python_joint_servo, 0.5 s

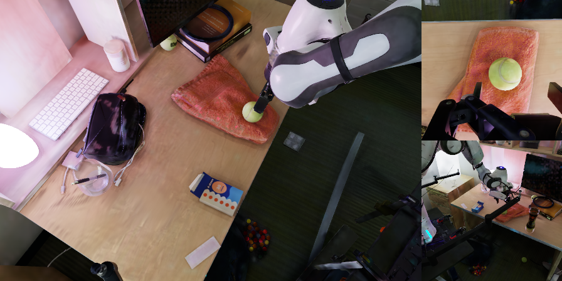R joints -7 38 -1 -113 7 157 -32, 633 -82 155, 12 3 -99, -28 96 -1, 87. Camera 413 351 804, 32 -32 -89, -69 -72 1
arm.servo_j([-0.117, 0.660, -0.020, -1.970, 0.125, 2.747, -0.553])
arm.gripper.move(0.087)

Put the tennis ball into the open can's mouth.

arm.servo_j([-0.144, 0.719, 0.007, -1.919, 0.139, 2.768, -0.580])
